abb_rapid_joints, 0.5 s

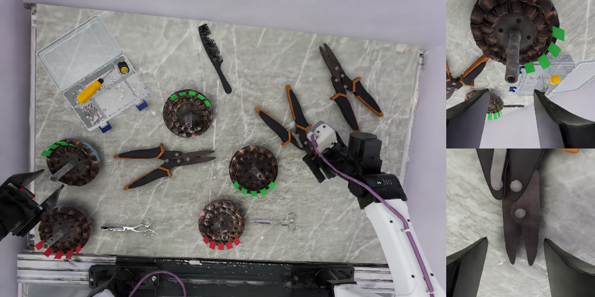R joints 5 112 75 -40 -13 -37, 378 -256 31, 21 24 -95, 69 -72 -3, 63. L joints 34 95 80 -67 8 -102, 313 445 157, 21 -4 -98, 69 72 12, 50. Camera 477 96 804, -10 -8 -99, 5 -100 8
T_ROB_R: MoveAbsJ [4.9,112.4,75.3,-39.6,-12.5,-37.4], vmax, fine, tool0;
T_ROB_R: g_MoveTo 62.9;
T_ROB_L: MoveAbsJ [34.0,94.5,79.9,-66.8,8.3,-102.3], vmax, fine, tool0;
T_ROB_L: g_MoveTo 50.2;

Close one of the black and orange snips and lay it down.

T_ROB_R: MoveAbsJ [5.0,114.3,73.4,-34.2,-12.5,-37.9], vmax, fine, tool0;
T_ROB_R: g_MoveTo 64.2;
T_ROB_L: g_MoveTo 50.5;
